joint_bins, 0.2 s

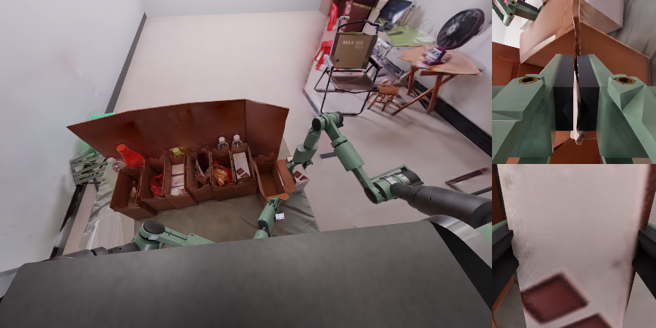R joints 126 -80 -94 -69 22 102 10, 558 -328 132, -1 0 -100, 11 -99 0, 65. L joints 59 115 17 -57 33 72 -44, 378 -173 167, 74 -47 -47, -59 -14 -79, 2. Torso joints 556. Base. Head -6 57. Camera 109 -4 926, 54 -5 -84, -10 -100 -1

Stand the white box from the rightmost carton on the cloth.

128 128 128 128 128 128 128 255 128 128 128 128 128 128 128 0 128 128 128 128 128 128
